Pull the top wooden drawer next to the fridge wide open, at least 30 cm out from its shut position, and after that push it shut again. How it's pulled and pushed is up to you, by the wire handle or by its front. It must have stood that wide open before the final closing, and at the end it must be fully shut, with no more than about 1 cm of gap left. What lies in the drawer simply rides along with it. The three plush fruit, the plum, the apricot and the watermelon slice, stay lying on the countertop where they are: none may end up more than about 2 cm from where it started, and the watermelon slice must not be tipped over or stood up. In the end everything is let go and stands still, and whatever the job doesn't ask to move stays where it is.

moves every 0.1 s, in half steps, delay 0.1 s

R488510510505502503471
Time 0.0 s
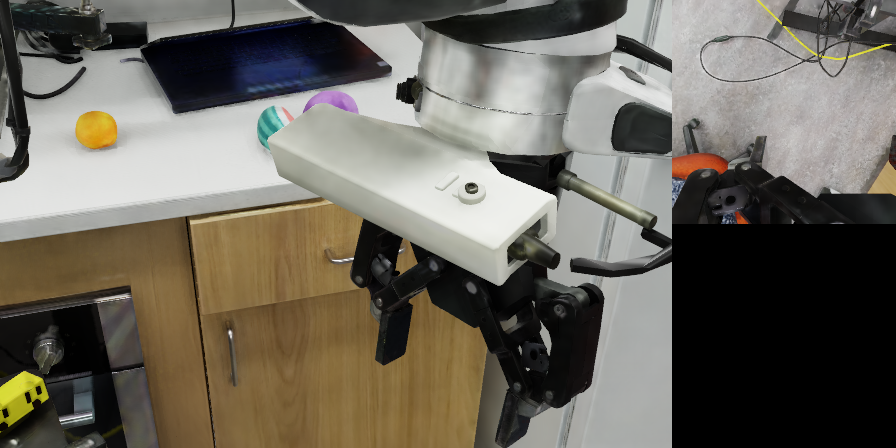C534 R512591333490599487432503573088e408482319

R476522519512504505471
R454544544523508508473
R440560562532512512484
R433582587543516513494
R431594604549518513500
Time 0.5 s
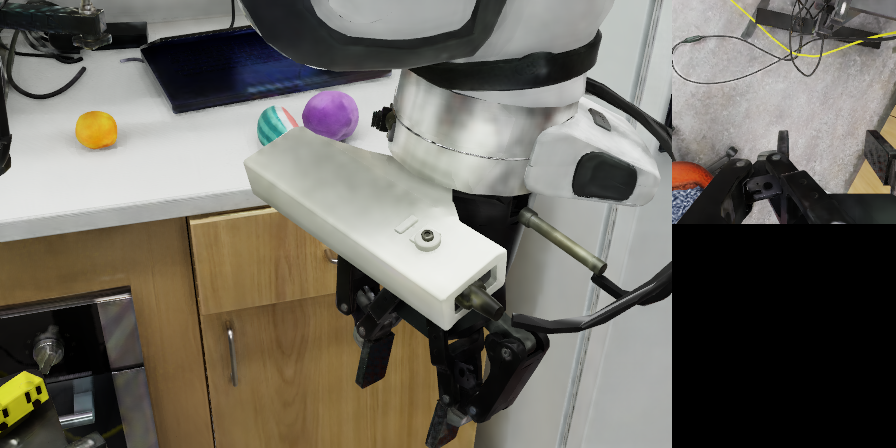C534 R503599341482598500437489577059e409482320

R441604618552518515500
R453610623552520517500
R473612628552520517500
R488614628550520517500
R505614629548520518500
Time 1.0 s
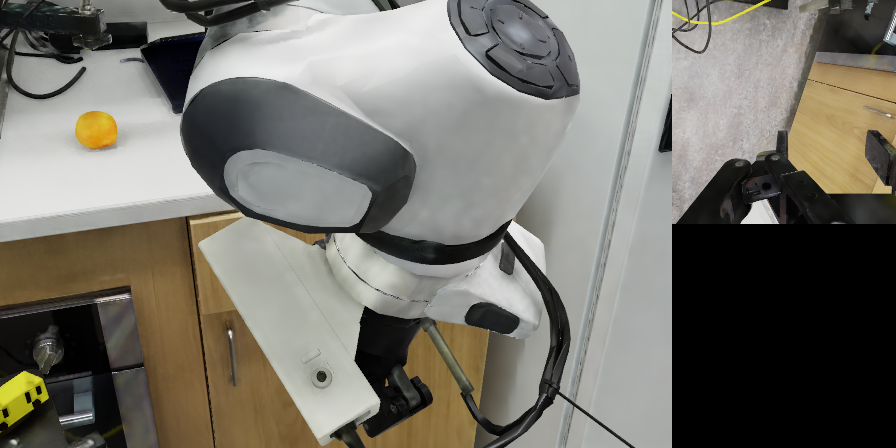C534 R492617366473588538451453574060e419484325

R517616630546520516500
R534614632546518516500
R544612637546518516500
R551608646549516520500
R556604650551516519500
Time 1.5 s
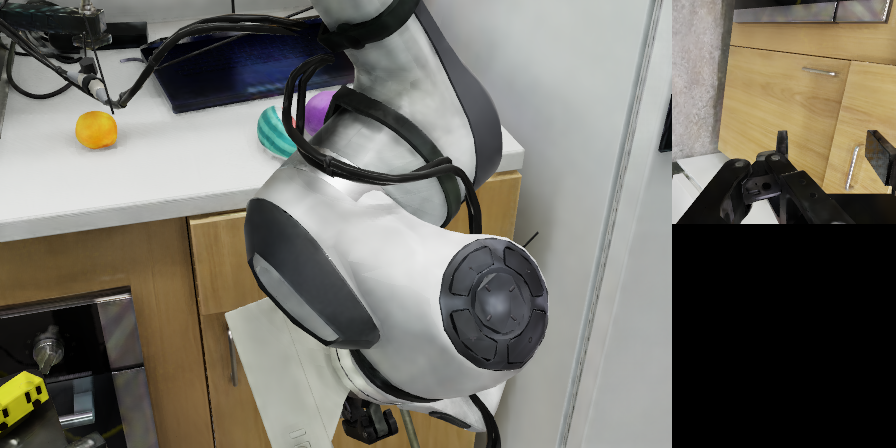C534 R492634388471571564466430562060e441491339

R563600651553516520500
R569596651555518520500
R573588652557520519500
R576582655557522519500
R575570649555520518500
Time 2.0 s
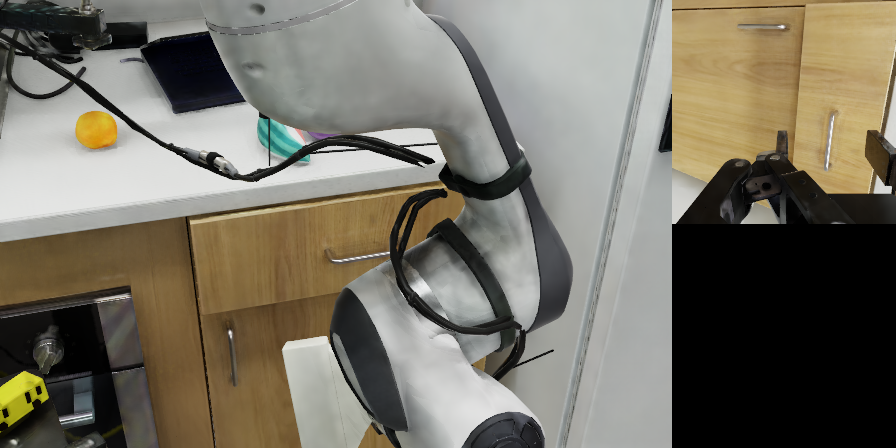C534 R501651419473540588485408537060e466516353

R571560642552518517500
R566544625545516512500
R560532610541516512500
R552518589534514509500
R545506573529512507500
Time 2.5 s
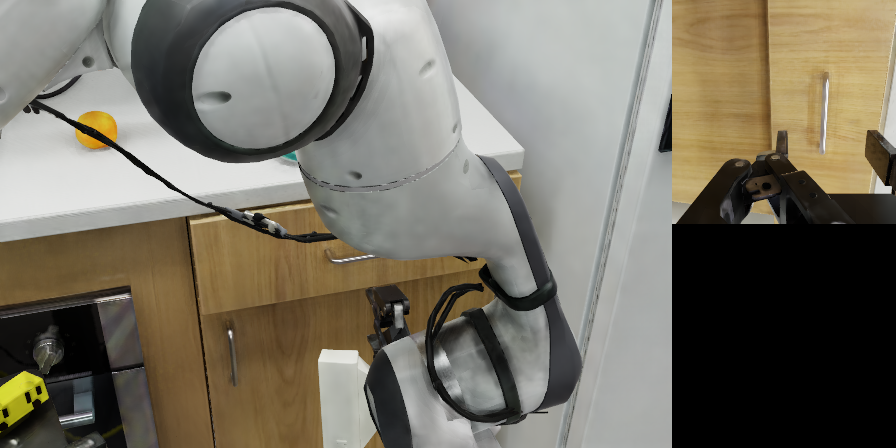C534 R508660442479514597497401514060e478540356

R537498552522510506500
R534494538518508505500
R527492522513506503500
R522490513511506503500
R519490507509504504500
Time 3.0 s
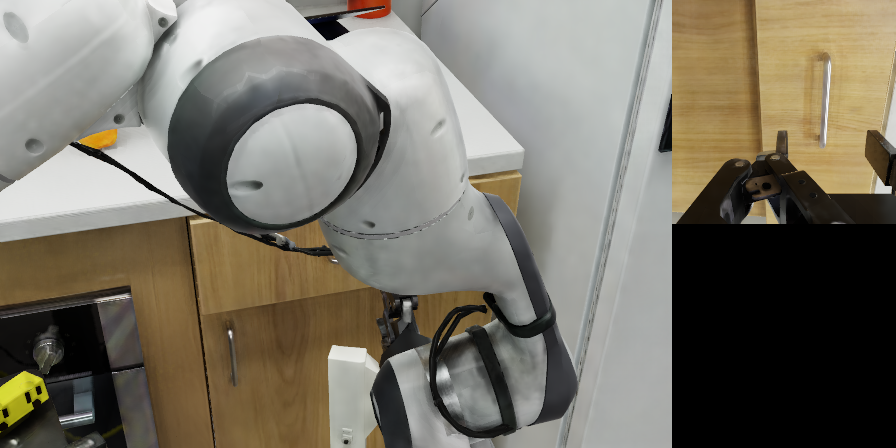C534 R511662448481507598498400507060e480548357

R516488506507504502500
R516490504507504502500
R514488504507504502500
R511492503505504503500
R507496502
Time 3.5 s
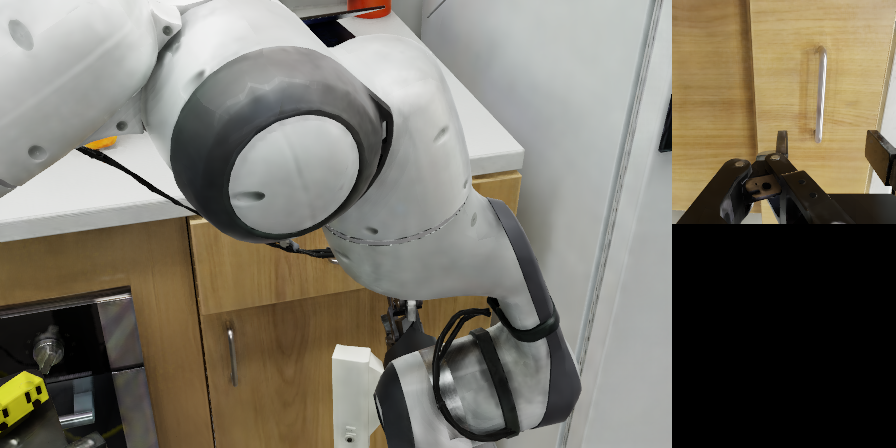C534 R513661449482504598499400504060e481549357

R504498501
hold
hold
R494500522501498502500
R488500541502494501500
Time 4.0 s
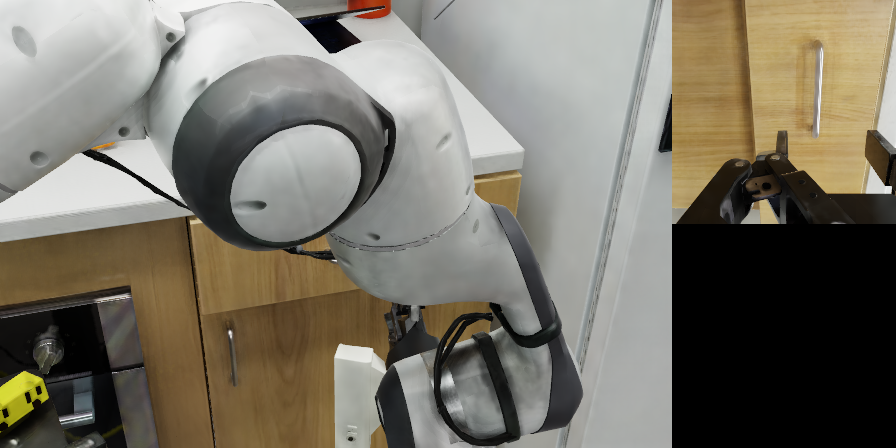C534 R513660449483503599500400503060e481550357

R480502570502492501500
R476506592502488499500
R471512599499486498500
R473516597498488499500
R480520578495490497500
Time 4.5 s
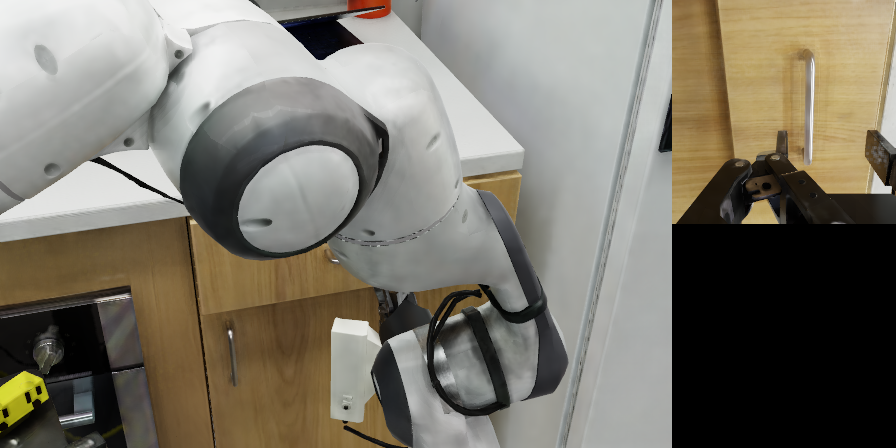C534 R509658464478497597501400497060e480554360

R487522560495492497500
R491522536493496498500
R493522521493498498500
R493520510493500498500
R491518507493500496500
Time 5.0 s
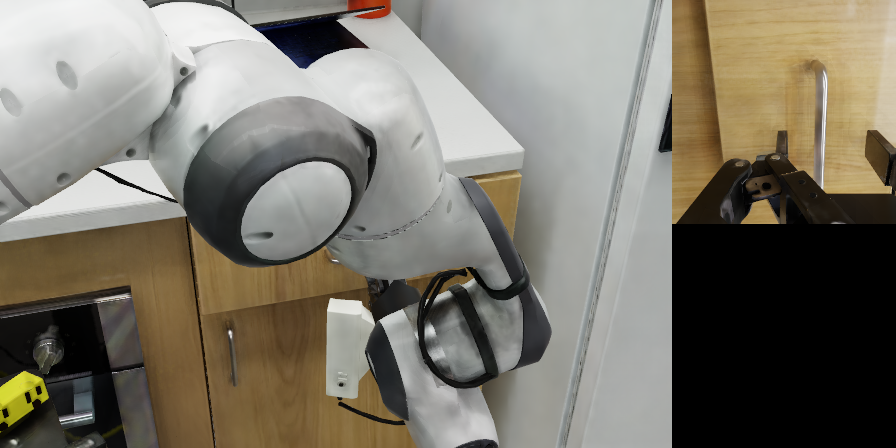C534 R507658470475496597502400496060e478558364

R491516507493500496460
R491514507493500496460
R493514504493500496460
R493514504493500496460
R493514504493500496462
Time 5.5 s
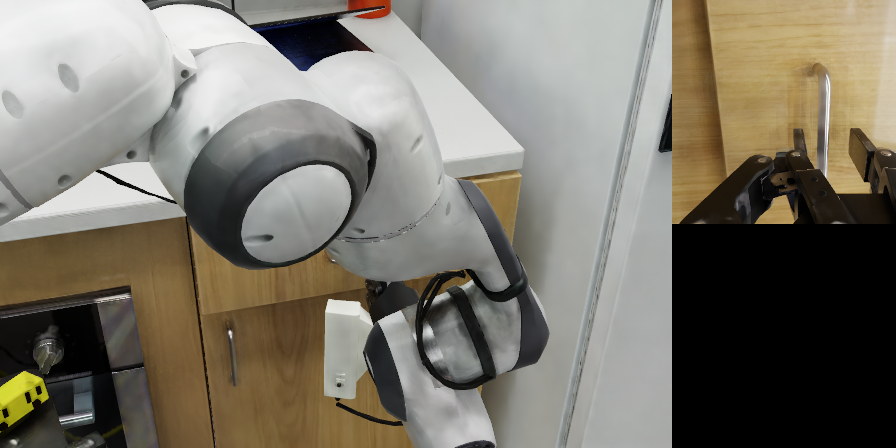C534 R506658471475496597502400496032e478558364

R493514504493500496472
R493512504493500496482
R493506504495498497491
R492506502495498497490
R494506502495498497490
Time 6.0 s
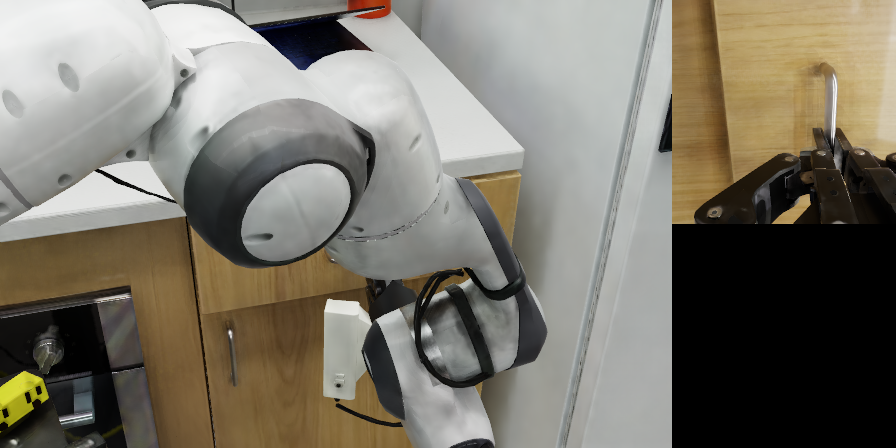C534 R506660471475497597502400498009e478558365

R494506500
R494504500
R495504497
R496504495
R496504493
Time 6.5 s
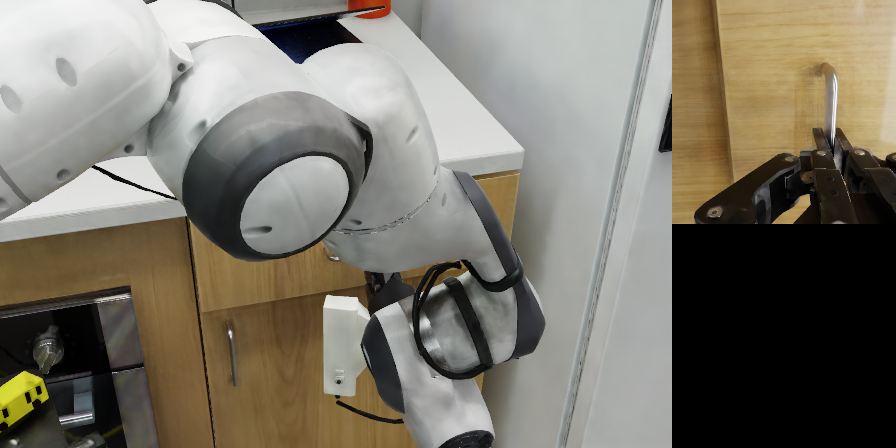C534 R506660472475499597501400499009e478557365

R496504493
R502502479
R507500465
R518500429
R525500396
R535500355
R543498326
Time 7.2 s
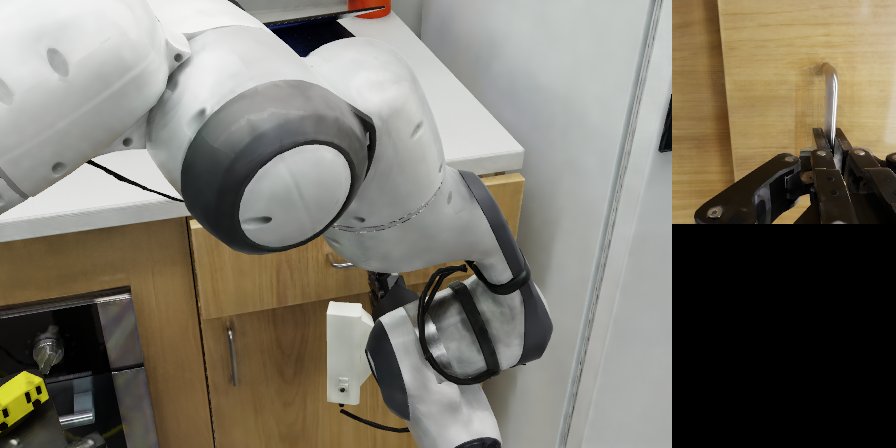C534 R508660464475501597500400501009e479555361

R547498311
R548498306
R547498311
R543498318
R540498329
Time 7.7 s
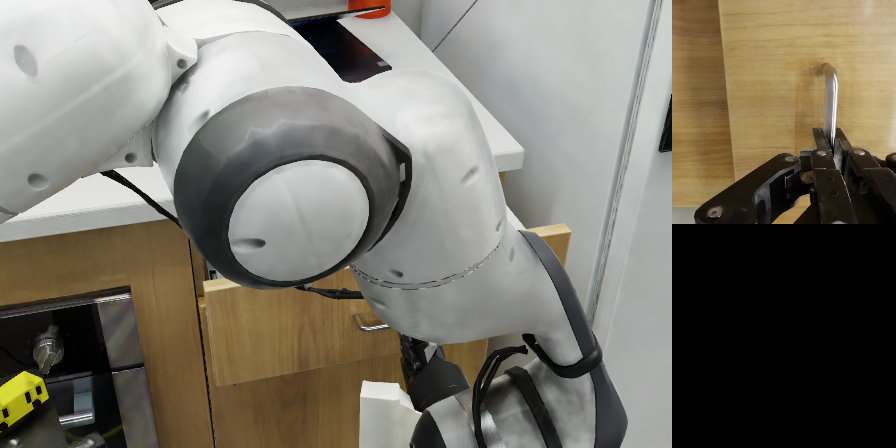C534 R517660430475501597500400501009e484552348

R538498338
R532498354
R530496367
R521496395504496501490
R514496417506496500490
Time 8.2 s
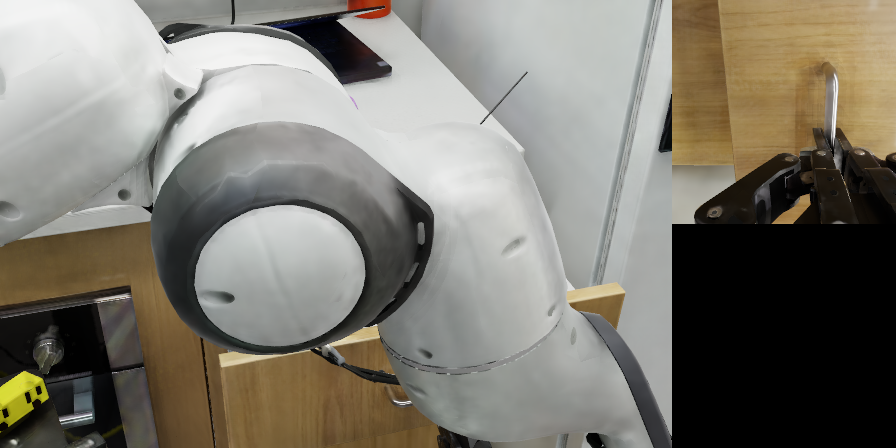C534 R524660403477503597500400503009e487551336

R508496446507494502490
R503496466509494502490
R497496482509492502490
R495496489509492502490
R495496491509492504490
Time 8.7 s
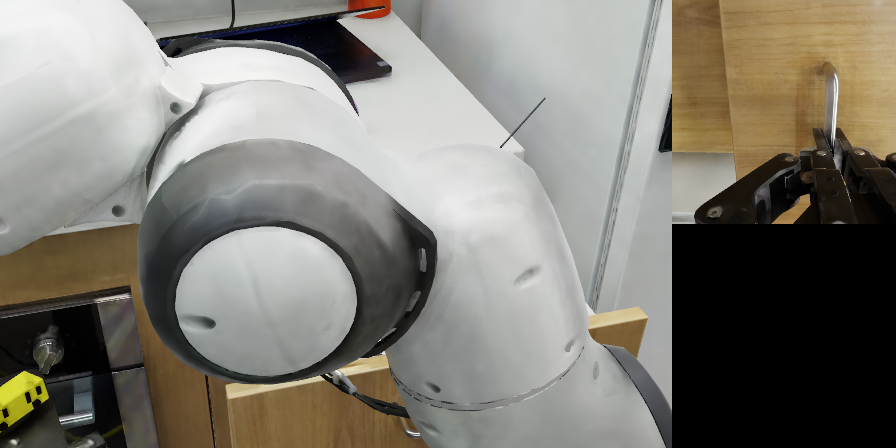C534 R526660397478504597499400504009e487551332

R495496491509492504490
R495496491509492504490
R495496491509492504490
R495496491509494504490
R495496491507496504490
R496496493505498503490
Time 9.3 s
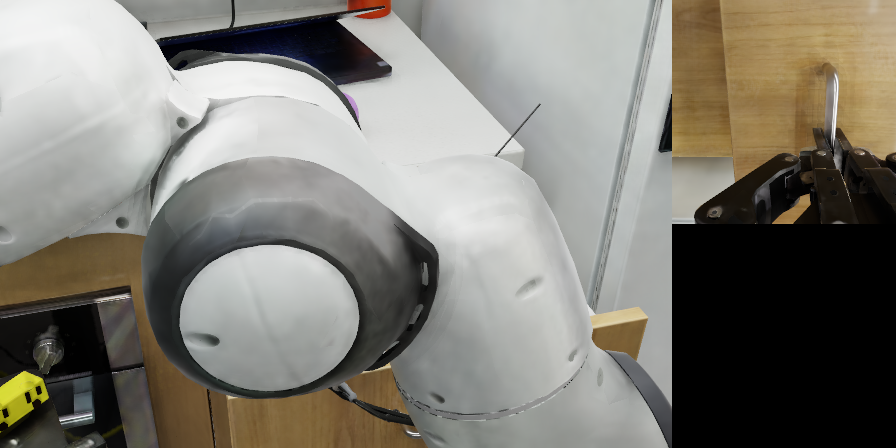C534 R526660396475501597499400501009e488553332

R492498517
R489500542
R479500583
R469500619
R460500656
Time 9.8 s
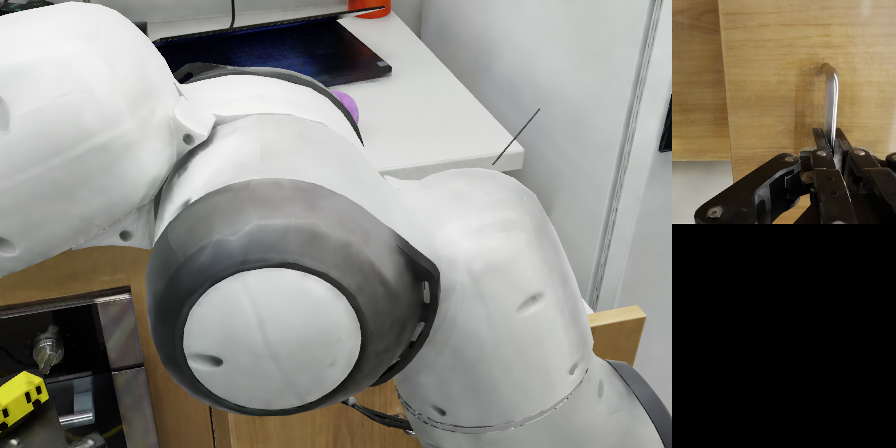C534 R525660400474499597500400499009e487555334

R454500679
R452500688
R453502683496506501490
R457502674494506500490
R461502665494508500490
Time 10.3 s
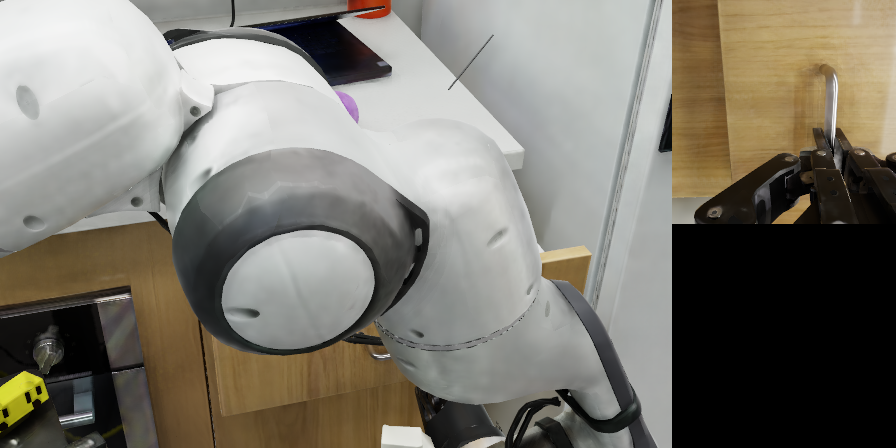C534 R517660432472497596501400497009e486555345

R463502658494508500490
R463502658494506500490
R466502646496506499490
R468502640496506501490
R473502620496504501490
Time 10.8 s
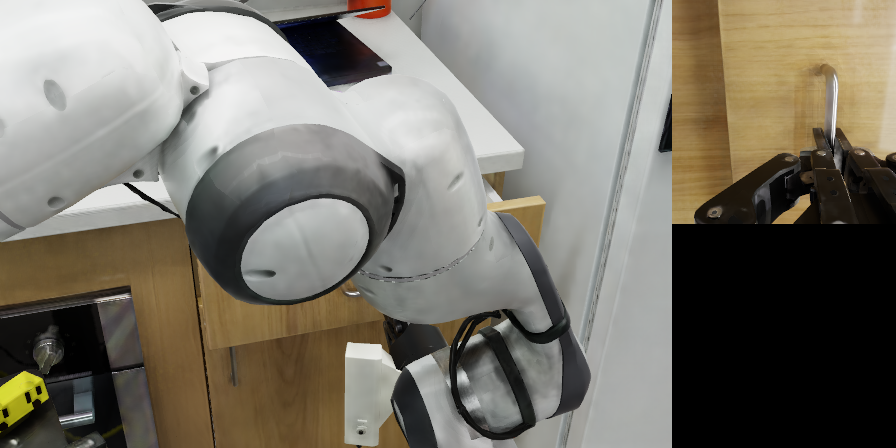C534 R510660458473498596500400498009e482557356

R477502604496504501490
R484504583496504501490
R488504568496506501490
R492504554496506501490
R494504547494506502490
